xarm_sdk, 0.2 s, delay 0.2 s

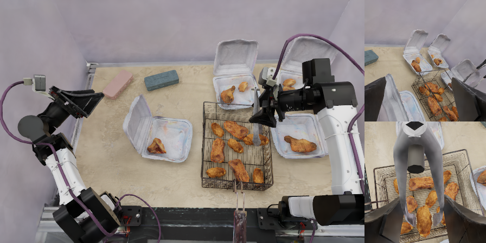R 254 -166 327, 22 85 -48, 97 -25 -1, 51. L 292 317 376, 80 -59 13, -54 -62 57, 87. Camera -157 3 986, 50 6 -87, 3 -100 -5
right.set_servo_cartesian([253.6, -166.2, 327.4, -178.4, -61.1, 73.9])
right.set_gripper_position(496)
left.set_servo_cartesian([291.8, 316.6, 376.3, 77.4, -54.4, 64.0])
left.set_gripper_position(837)

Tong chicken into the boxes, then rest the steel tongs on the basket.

right.set_servo_cartesian([272.7, -186.5, 333.4, -181.2, -61.5, 72.7])
right.set_gripper_position(253)
left.set_servo_cartesian([291.9, 316.6, 376.3, 77.4, -54.4, 64.0])
left.set_gripper_position(850)
